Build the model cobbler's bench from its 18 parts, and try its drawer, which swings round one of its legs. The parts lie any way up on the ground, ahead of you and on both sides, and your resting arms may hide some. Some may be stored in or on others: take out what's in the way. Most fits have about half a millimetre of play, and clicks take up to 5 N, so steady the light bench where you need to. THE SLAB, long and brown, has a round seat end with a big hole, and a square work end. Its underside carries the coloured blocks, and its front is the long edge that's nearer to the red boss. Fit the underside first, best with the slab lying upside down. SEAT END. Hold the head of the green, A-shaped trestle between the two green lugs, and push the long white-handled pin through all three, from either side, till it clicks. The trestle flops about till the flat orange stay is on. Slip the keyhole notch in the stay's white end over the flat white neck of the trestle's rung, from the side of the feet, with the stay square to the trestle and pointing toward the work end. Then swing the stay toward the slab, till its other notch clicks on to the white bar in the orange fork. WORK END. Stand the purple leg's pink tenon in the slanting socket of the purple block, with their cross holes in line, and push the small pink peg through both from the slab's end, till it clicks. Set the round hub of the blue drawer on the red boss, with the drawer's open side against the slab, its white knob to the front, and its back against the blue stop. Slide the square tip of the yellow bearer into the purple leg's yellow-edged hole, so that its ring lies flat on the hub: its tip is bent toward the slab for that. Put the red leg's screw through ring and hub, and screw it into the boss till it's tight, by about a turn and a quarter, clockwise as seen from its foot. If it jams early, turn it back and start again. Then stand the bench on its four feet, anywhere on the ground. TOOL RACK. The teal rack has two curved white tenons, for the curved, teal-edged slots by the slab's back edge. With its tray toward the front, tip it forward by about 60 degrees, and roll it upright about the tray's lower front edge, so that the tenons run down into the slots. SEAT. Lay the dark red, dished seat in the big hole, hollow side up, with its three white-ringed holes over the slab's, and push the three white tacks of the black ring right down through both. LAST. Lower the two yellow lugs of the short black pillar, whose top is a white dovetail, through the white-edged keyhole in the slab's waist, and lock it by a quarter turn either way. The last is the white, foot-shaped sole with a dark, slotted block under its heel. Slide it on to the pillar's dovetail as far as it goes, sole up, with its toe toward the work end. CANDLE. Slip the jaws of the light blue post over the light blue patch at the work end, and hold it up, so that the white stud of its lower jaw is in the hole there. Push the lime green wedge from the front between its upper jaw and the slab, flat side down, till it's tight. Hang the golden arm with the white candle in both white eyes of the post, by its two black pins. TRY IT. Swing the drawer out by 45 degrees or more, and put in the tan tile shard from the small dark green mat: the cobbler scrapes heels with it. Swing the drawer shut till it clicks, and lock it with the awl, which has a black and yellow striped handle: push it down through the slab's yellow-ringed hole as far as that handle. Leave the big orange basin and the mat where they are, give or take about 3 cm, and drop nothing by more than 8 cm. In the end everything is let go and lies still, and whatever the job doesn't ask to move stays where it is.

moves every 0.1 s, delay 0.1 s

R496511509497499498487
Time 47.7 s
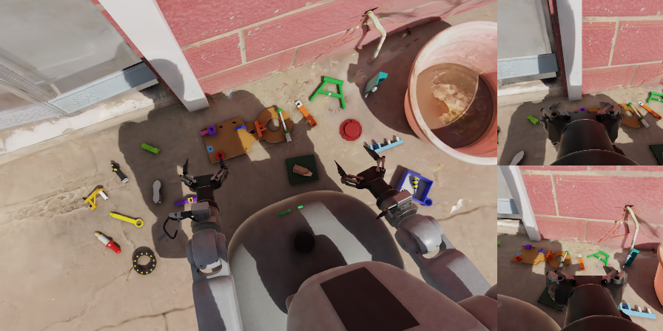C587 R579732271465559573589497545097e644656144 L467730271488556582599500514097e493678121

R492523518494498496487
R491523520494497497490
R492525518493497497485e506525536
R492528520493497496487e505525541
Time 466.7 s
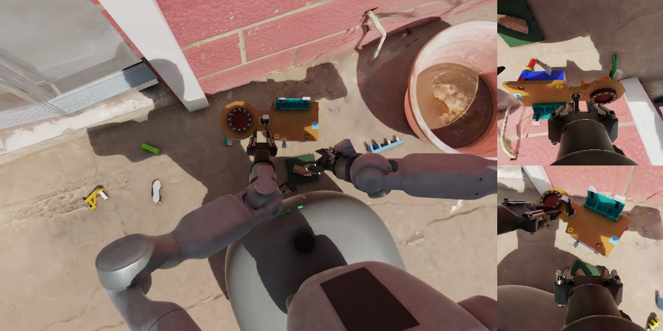C587 R552753270469592522582515555066e658646248 L512747293502568573400499503029e438655202

R501493505 L476504481495500500500
R500491506 L467507480494499501500
R500494503 L482504487496500500500e488487494
R501495504499499500500e500491507 L482503488497500500500e488486495
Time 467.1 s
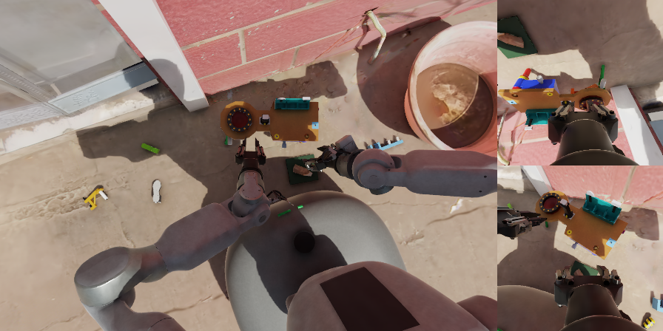C587 R553750272469593521582514555066e659645249 L502748285501573568400500503029e431650197

R502494505e500489508 L476505484495500500500
R504494507 L466508479494499500500
R503498502 L481503488497500500500
R501496503499499499500 L481504487496500500505
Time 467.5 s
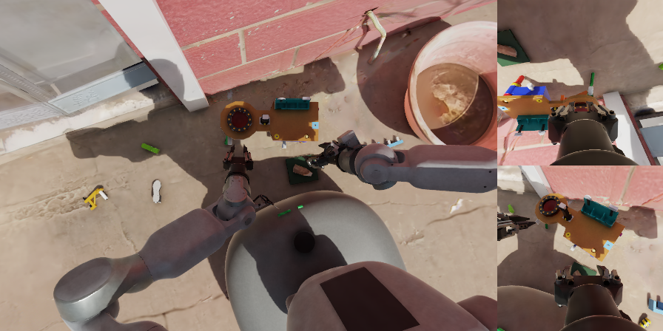C587 R554748274469593520582515556066e659642251 L493750280501577564400500502029e426644192

R501495504 L477505483495500500505
R502493508 L465507480494498501500
R502497505e500490507 L481505487496499500500
R502497506500499500500e499489508 L481504488497500500500
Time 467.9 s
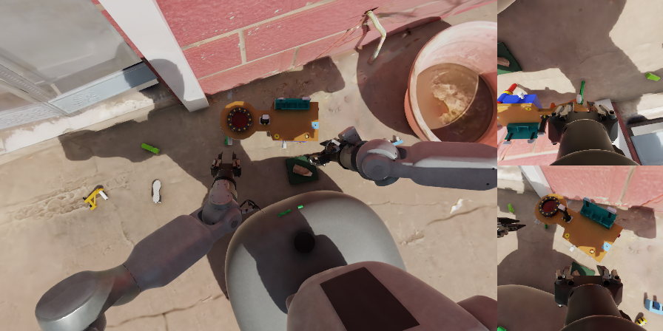C587 R554746276470593519581515556066e659640252 L483752274501581559400500501033e421639187

R504498505 L475506483495500500500
R506497506499499499500 L465508479494499501500
R503498505 L480504489497499500500
R502498506500499499500 L479505487496499500500e494487495
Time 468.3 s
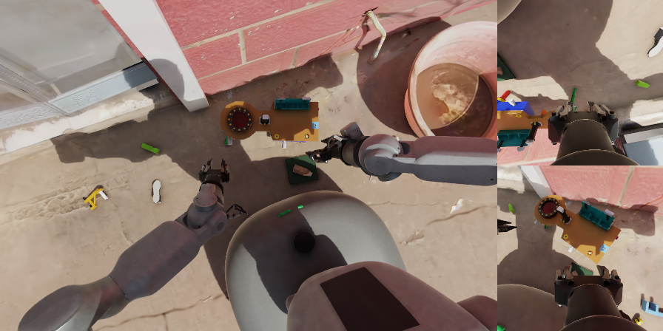C587 R556745277470594518581515557066e659637254 L474753268500584554400500501033e418635182

R503498507e498491507 L475506483494499500500e493484493
R503497509e498489508 L465507480494499501500
R504499505 L479505488497500500500
R504501504499499499500 L477505487496499501505
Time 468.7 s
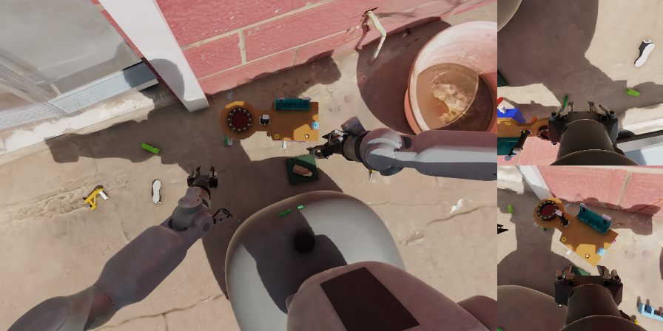C587 R557744280470594518580514558066e659634256 L464756262500588548400500500033e415629178

R503500506 L474506483495499500505
R504499510500499499500 L465507480494499501500
R504499509e497490508 L465508479494499501500
R504500510499499499500e496488510 L466507480494498500500
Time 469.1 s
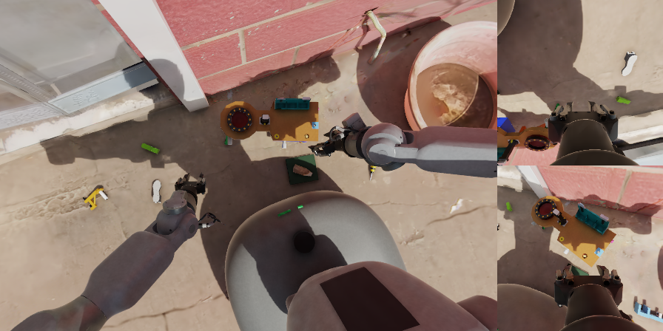C587 R558744282471594516579514559066e659633256 L455757256500591542400500500038e414626174

R506503508 L465508479494498501500
R503503504 L477504488497499501500
R502502505 L478504487496500500500
R502502506500498499500e495492508 L473506483495500500500
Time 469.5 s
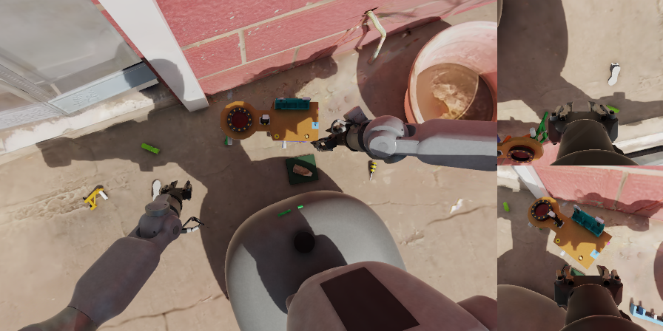C587 R559745285472595515579514560066e658629259 L445760249501594535400501499038e413622170

R503503508e494490510 L462507480494498502500
R501502504 L477505487496499501500
R502504502 L478504488497499500505
R502504505499499499500 L473506483495499500505
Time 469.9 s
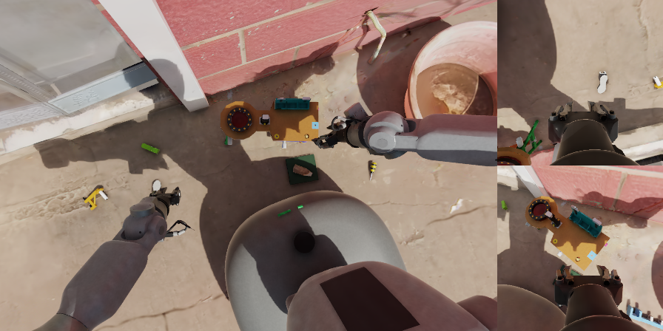C587 R560745287472595515578513561066e657627261 L435761245499595530400500498038e412620168

R503504507e494493508 L465507479494499501500e498491499
R501502506e494490509 L477504488497499501500e499493501
R501503503 L480503489497499501500
R501504501499499500500 L484504488497499500500
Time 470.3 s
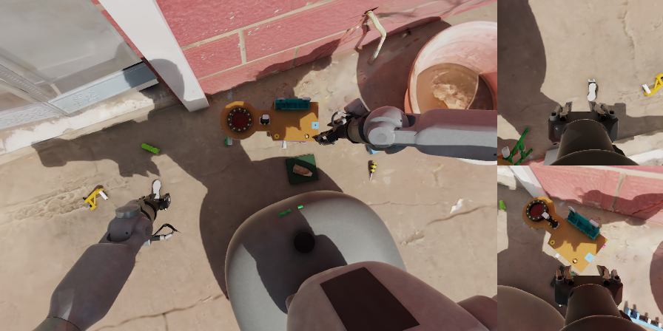C587 R561746290473595514578513561066e655625263 L426763239499597524400500497042e412618167

R500503503 L481503489497499501500
R501502504e494493507 L485503490
R501502502e493491508 L488502493498500500500
R501502501 L489502493
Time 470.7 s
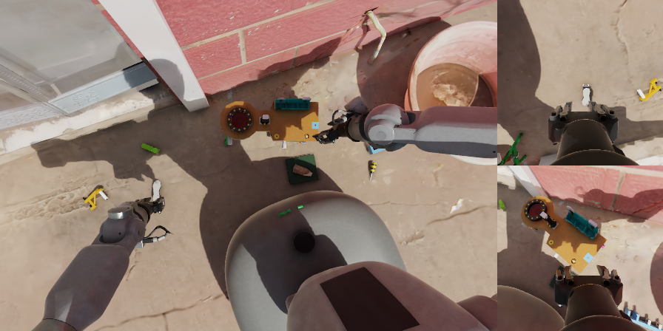C587 R562747291473595514578514562066e654624264 L420765235499598521400500496042e412618167

R501503499499499499500 L490502495
R499501501 L491502494498499501500
R499501502 L491502494
Re493492507 L492501495
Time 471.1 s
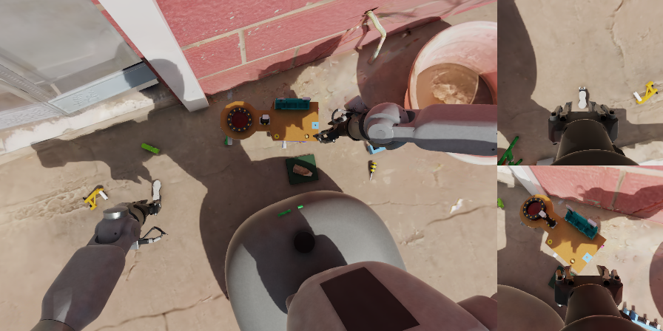C587 R562748291473595513577513562066e653622266 L417765234498598519400499496042e412617167

Re494492507 L495501496
L496501497
R500502499 L498501498
L498501498
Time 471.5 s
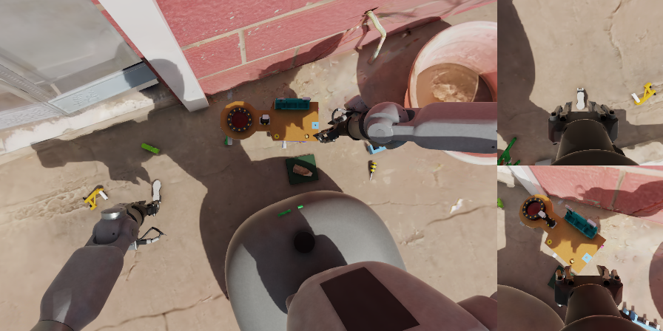C587 R562748292473596513577513562066e652620267 L416765233498598519400499496042e412617166

L499500498
L499500498
hold
hold
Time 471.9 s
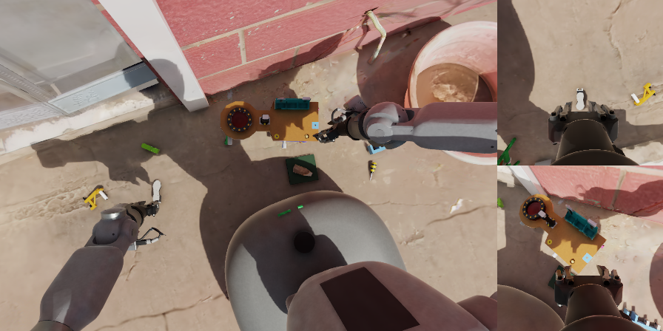C587 R562748292473596512577513562066e652621267 L416765233498598519400499496042e412618167

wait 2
L499515503
L499530505
L500525501
L497522500
